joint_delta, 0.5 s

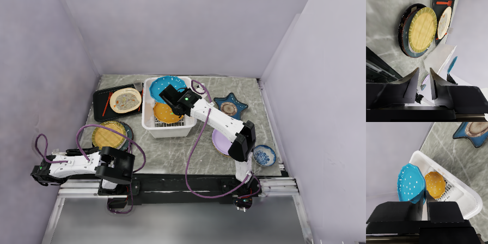R joints 52 111 110 -60 51 98, 376 -4 250, 80 -24 -55, -57 -59 -58, 7. L joints 89 61 45 -79 52 6, 134 398 164, 78 -8 -62, 62 -5 79, 32. Camera -174 17 959, 51 -3 -86, -1 -100 3

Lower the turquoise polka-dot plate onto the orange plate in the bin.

R491535512467471515493 L500500500500500500499
